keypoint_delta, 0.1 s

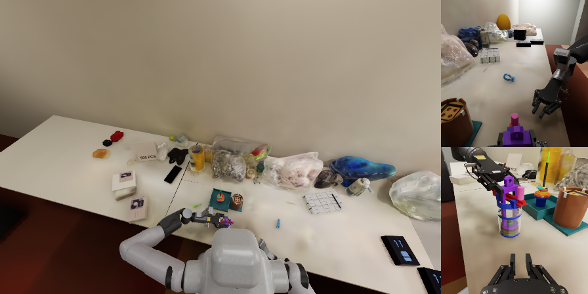R 180 1219 270, -73 26 64, 66 0 75, 16. L 56 1142 343, 94 35 -1, -1 -1 -100, 44. Camera 1269, 2 76 65, 100 -2 0

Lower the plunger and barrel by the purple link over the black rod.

R500500500503500503497500496 L500475501500498510501497490
